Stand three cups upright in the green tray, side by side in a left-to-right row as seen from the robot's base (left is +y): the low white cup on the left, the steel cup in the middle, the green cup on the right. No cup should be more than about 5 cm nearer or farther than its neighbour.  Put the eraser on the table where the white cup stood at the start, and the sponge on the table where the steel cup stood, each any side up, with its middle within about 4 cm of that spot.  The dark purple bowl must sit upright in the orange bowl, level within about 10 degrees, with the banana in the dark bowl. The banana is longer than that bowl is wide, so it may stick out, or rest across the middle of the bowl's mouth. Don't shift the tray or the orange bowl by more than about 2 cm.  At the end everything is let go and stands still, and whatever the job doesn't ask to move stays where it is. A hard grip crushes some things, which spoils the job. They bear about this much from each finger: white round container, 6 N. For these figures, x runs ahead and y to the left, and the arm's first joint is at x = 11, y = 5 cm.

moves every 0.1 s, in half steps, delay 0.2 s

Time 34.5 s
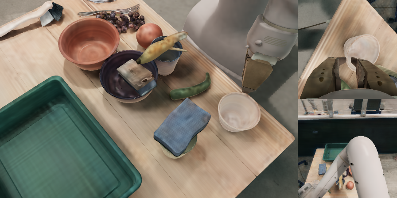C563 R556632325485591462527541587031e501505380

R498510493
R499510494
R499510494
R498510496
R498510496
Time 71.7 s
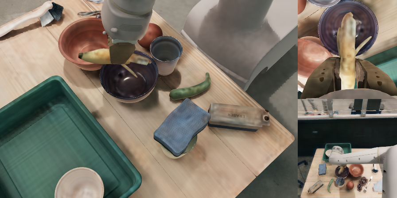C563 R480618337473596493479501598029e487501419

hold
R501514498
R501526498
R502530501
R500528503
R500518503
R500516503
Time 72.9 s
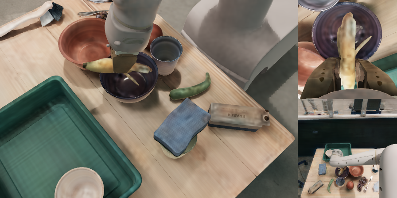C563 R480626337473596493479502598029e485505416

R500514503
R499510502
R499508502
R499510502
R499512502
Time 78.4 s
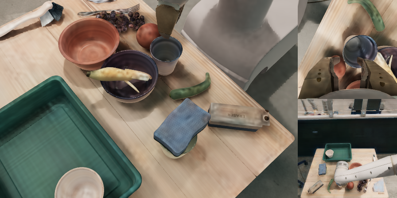C563 R512623362494599489530513594054e493493438

R511514506500500500487
R510516503
R509516502
R506512502
R503512500
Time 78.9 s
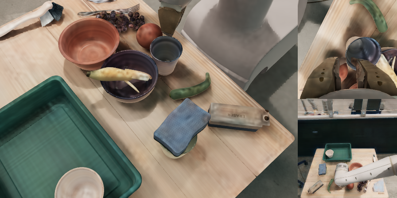C563 R513625363493599488531513594030e492494437

R501514498
R501516498
R500516500
R502514501
R502512501
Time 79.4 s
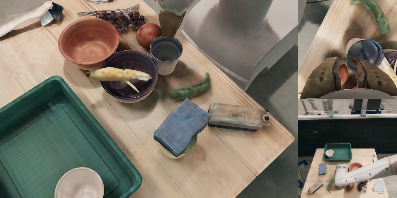C563 R514628362493599488531513594030e491496435

R501512498
R501514498
R501514498
R500512500
R500512500
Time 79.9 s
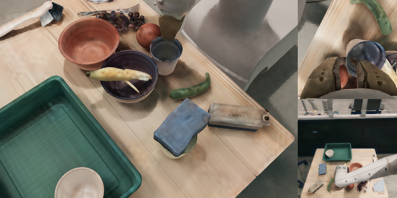C563 R514631362493599488531513594030e489498433

R500512500
R503512500
R503512500
R502508501
R500506500
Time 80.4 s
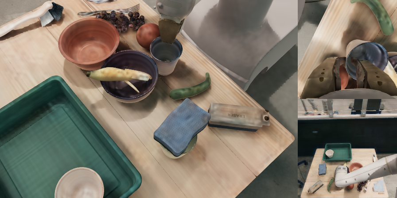C563 R514633362493599488531513594030e488500432

R500504500
hold
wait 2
R500502500501500498470
R500500500501500498470
R500500500500500500484
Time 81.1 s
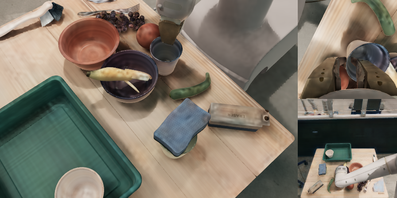C563 R514634362493599489530513594023e488500432

R500500500500500500494
R500500500500500500494
R500500500500500500494
R515474513
R530450527
R516442518
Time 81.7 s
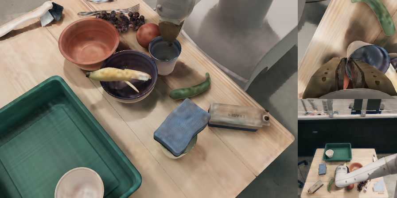C563 R516632363494599489531512594007e489498433

R501446506
R492434494
R484420485
R473420470
R465426461
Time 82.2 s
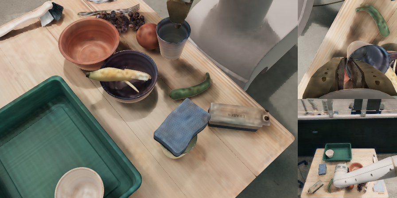C563 R518619365495599490530511595007e496491440

R462440458
R460450460
R479474475
R493490489
hold
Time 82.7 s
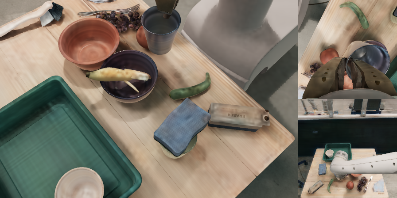C563 R509603356494599489530513594007e500486442

hold
R495496491e497502497
R485494467497502500494e489512486
R474492437494502498494e473526470
R461492412494506495494e463538454
R447496394492510494494e457550439
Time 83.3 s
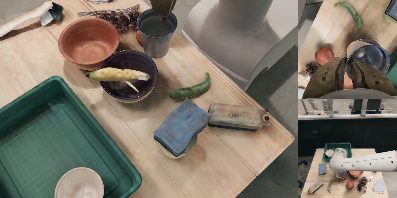C563 R507602351494599488531514594007e498488439

R436502383493510496494e453560428
R424512381495514496494e455570416
R419524385497516495494e458578409
R411538394500518497494e463582406
R411550407504518498494e472584405
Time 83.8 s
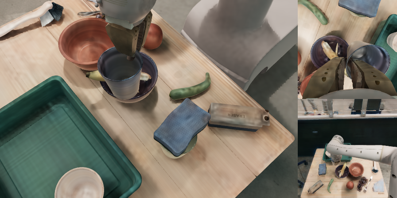C563 R487602320495598482543518589007e487504421

R414558419506518499494e479582405
R421562435507518501494e487578415
R431562451509516502494e494570425
R445554466507514501494e498558439
R461542478507510501494e500544456
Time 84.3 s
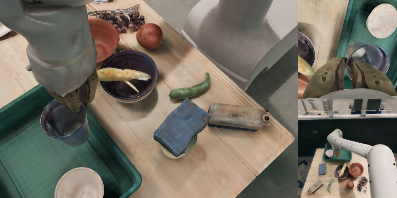C563 R466613302492599487556515582007e482521402

R476526488504506501494e502528473
R492512494e500512490
hold
hold
hold
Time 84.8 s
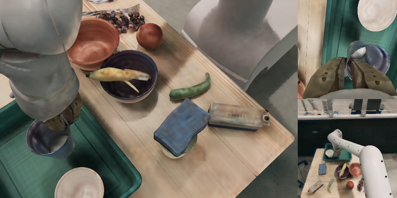C563 R459620298491599491561513579007e481530393

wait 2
R495506493
R492512488
R493516486
R496516486
R498510490
R499512494e504494488
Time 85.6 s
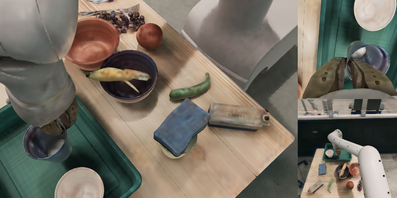C563 R457623296490599492561513578007e482531390

R497514495e503492490
R498510496
R501510493
R499510494
R500510497
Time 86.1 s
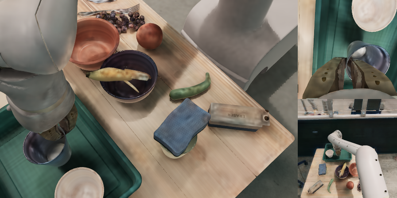C563 R457625295490599492561513578007e482531388

R501510498
R501510498
R501512498
R501512498
R503510500
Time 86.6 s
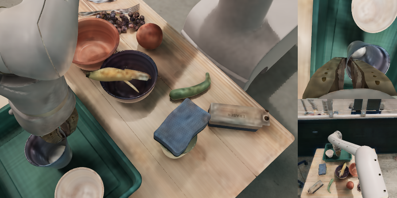C563 R457628294490599492561513578007e482533387

R501510498e502494494
R501512498e502494494
R502508501
R503508500
R503506500
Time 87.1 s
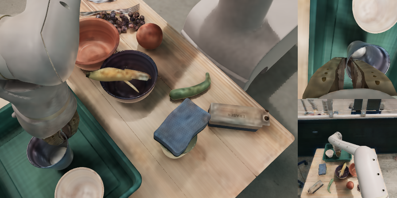C563 R456631294490599492561513578007e482533387

R502504501
hold
hold
hold
R500502500500500500520
R500500500500500500520
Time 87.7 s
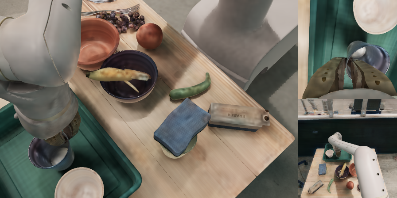C563 R457631294490599492561513578007e482533386

R500500500500500500514
hold
hold
hold
hold
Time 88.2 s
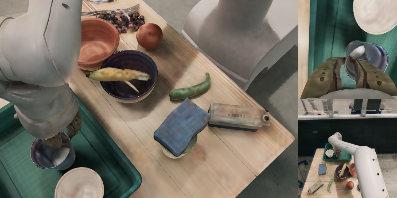C563 R457632294490599491561513578026e482532387

R500482500
R502464501
R506438508
R511422514
R516422528
R521430541
R523442547
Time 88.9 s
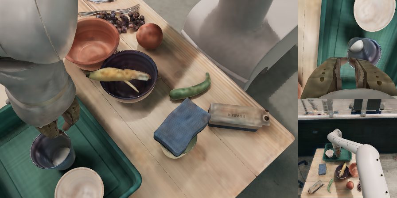C563 R459618298490599492561513579026e483525391

R525450546
R514470527e506464528
R502486510e505480507
R497496500
hold
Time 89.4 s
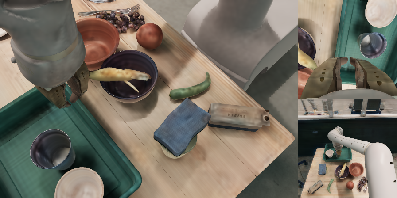C563 R463608306490599492561513578026e483516400

hold
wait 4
R502504507e499498507
R507514526499492502500e496494527
R514526555499484502500e490490556
R522534580497478503500e488486581
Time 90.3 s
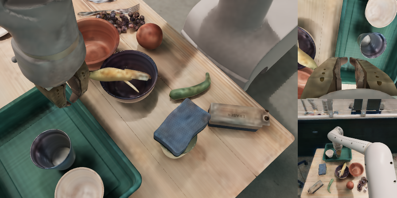C563 R465610307490599491558513580026e483514404

R533540599496472502500e491484599
R544542614496468502500e495480610
R553542621495468503500e502480615
R563538622495468503500e509480613
R564534617496470502500e513480604
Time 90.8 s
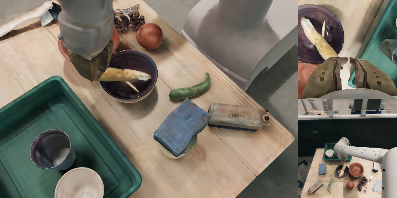C563 R475621331491598484534518592026e482511425

R561528602497474500500e516482588
R548522580497480500500e515488567
R530512548497488500500e511492543
R511502522e505496519
R502498504
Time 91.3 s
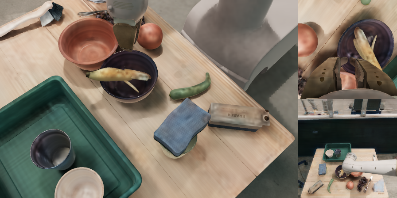C563 R489628353495598480514521597026e485507444

hold
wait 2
R503508503500500500506
R505514507500500500506
R506518508
R504518508
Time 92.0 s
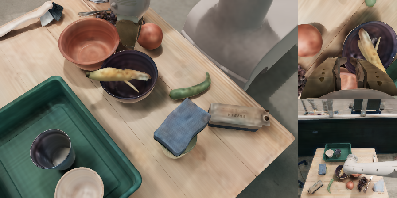C563 R489628354494598479513522597029e485507446

R504516508
R501514506
R500514503
R500514500
R501514498
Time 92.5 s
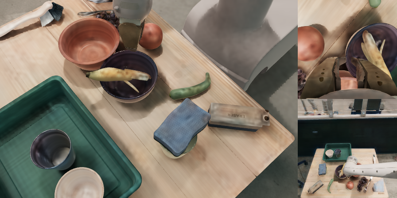C563 R490631355494598479513522597031e484509445

R501512498
R501512498
R501512498
R501512498
R500512497
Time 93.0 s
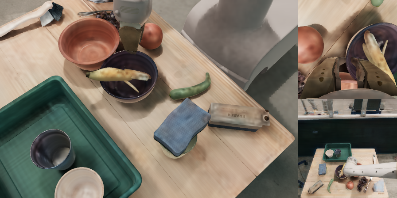C563 R490634355494598479513521597031e483510444

R500512497
R500512497
R500512497
R500510497
R498506499
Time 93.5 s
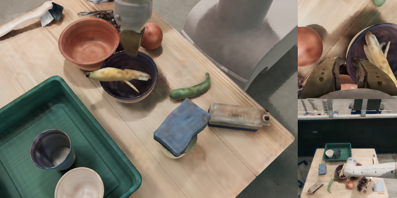C563 R490636354494598479513521597031e482512443

hold
hold
hold
R500502500500500500469
R501500498500500500469
R501500498500500500483
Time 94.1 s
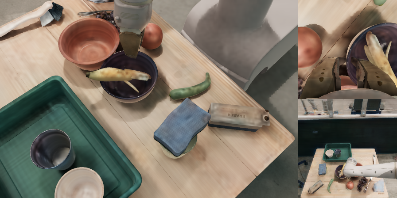C563 R490637354494598479513521597024e482512443

R500500500500500500493
R500500500500500500493
R500500500500500500493
R510488488
R521476478
R525466469
R524464468
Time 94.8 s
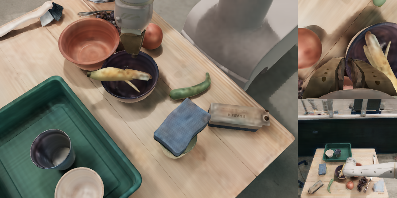C563 R492636353495598480514521597008e482511442

R515458479
R506452489
R490438502
R483426512
R471432523
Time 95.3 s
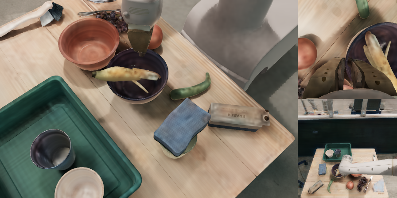C563 R495625349495598480513521597008e485506441

R463446529
R474470520
R491486505
R500494500
R500496500
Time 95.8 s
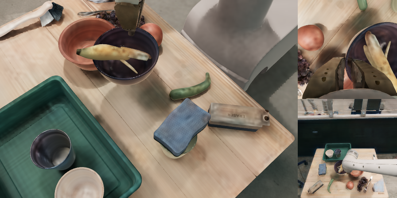C563 R490615354495598479513521597008e490500449

hold
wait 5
R468500526500502500493e504500524
R401498587500510500493e517502581
R348498642500520500493e531502621
R373502636500520500493e530502605
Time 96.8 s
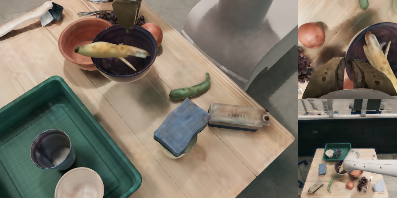C563 R482614360494598479513522597008e491500454

R443502570500512500493e516502550
R489502514
hold
hold
hold
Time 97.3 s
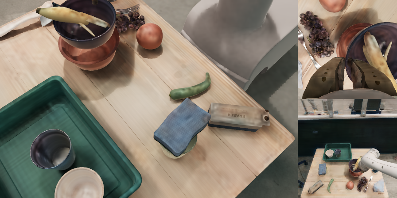C563 R466614377492598480522521595008e496500469

hold
R492508504
R487516510
R488514511
R492516509
R492518506
R495524506
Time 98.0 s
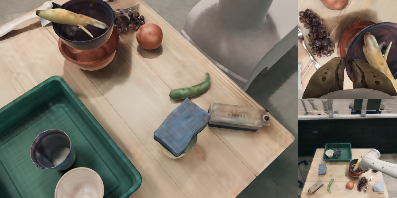C563 R465617378492598480522522595008e494502469

R496524505
R500524503
R502522501
R503520503
R503518503
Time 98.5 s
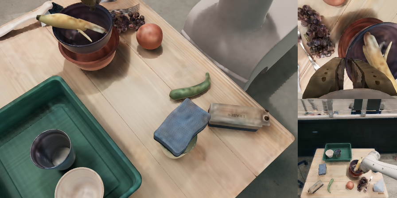C563 R464622379492598479522522595008e493504469

R502518504
R502516501
R502514501
R502514501
R502514504
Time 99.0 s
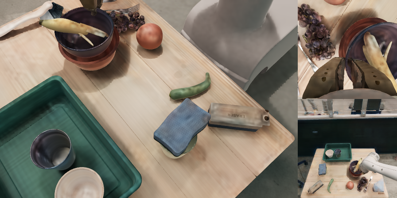C563 R464625379492598479522522595008e491506469

R502514504
R503512503
R503512503
R502514501
R500514503
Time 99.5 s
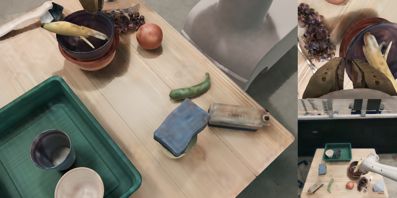C563 R464627379492598479522522595008e490507468

R503514503
R503512503
R503512503
R500508503
R500504503
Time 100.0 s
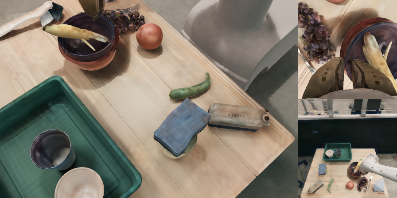C563 R464630379492598479522522595008e489509468

hold
hold
R502502501500500500515
R502502501500500500515
R502502501501500498511
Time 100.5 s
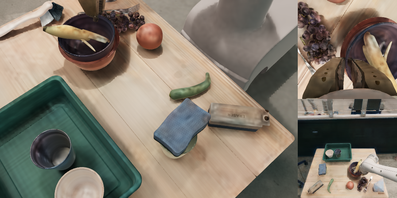C563 R464630379492598479522522595011e489509468

hold
hold
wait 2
R500484503
R501466506
R504448495
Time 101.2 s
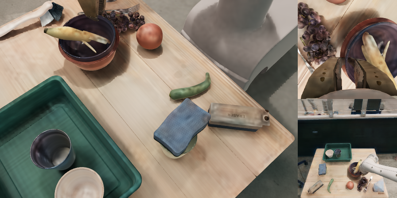C563 R464630379493598480522521595022e489508468

R509440486
R506460487
R499482494
R498494499
R498494499
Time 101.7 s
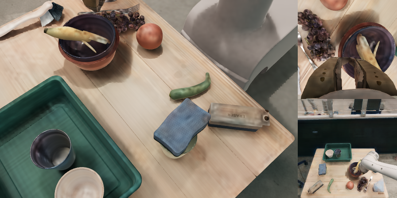C563 R466621378493598480522521595022e493504468

R498494499
R498496499
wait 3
R502498488502496501500e496500492
R510498456503484503500e484504463
R525496407505466504500e467512424
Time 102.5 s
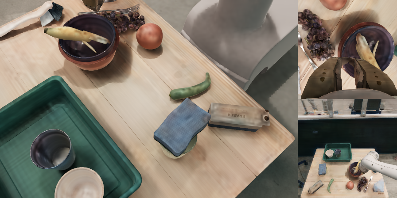C563 R466621378493598480522521595022e492504466

R543496365507452504500e456518384
R564494336509442502500e455522350
R587494321512436502500e464524326
R608496317513434503500e478528312
R628496321513432503500e496528306
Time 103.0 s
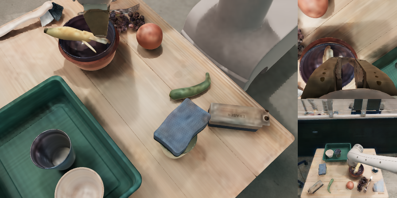C563 R476618345497599486480513597022e485508438

R641496337512434502500e515526314
R640496361510438503500e529524332
R627498389510448503500e535520356
R605500418507462501500e534516389
R568502452504476501500e523510434
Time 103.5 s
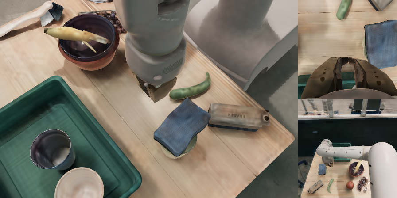C563 R504616311499600495434503575022e486513401

R527504483503490500500e510506472
R505504497
hold
hold
hold
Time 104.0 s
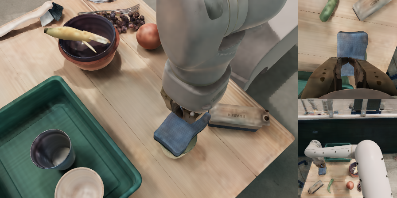C563 R515615302499600498424501565022e490514388

hold
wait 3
R504504495500500500540
R506508492500500500540
R508510491499500502540
R505510491499500502540e510490485
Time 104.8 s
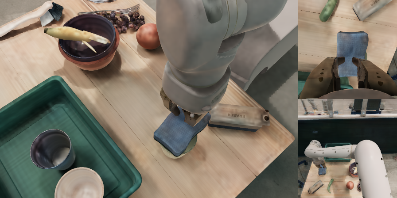C563 R516616301499600498424501565055e490515387

R504510495502500501530e511488486
R501506498502500501514
R504508498
R501510498
R500512500
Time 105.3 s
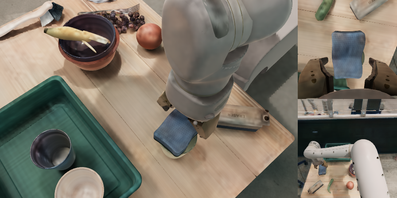C563 R517618300499600498424501565097e492514384

R500512500
R500512500e505492494
R502512501e505492494
R499508502
R499508502
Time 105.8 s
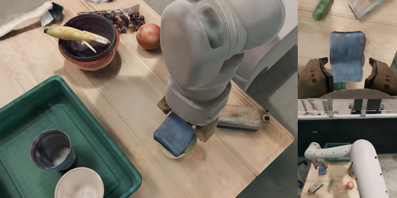C563 R517622300499600498424501565098e492515383

R500510503
R500510503
R500510503
R502512501
R502512501
